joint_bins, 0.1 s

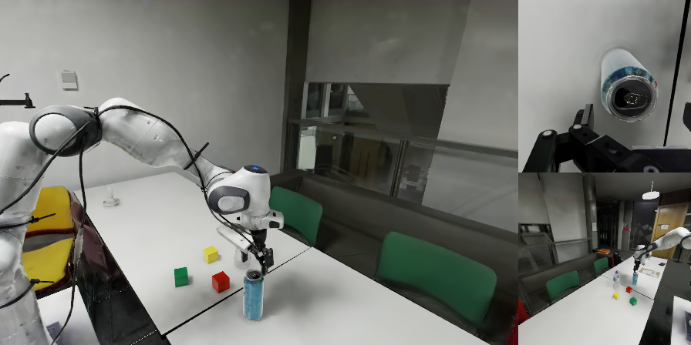R joints -5 22 -19 -110 12 132 -30, 581 -232 187, 3 2 -100, -2 100 2, 88. Camera 94 -772 751, 64 70 -31, 74 -67 3

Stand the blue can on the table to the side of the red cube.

128 128 128 128 128 128 128 254
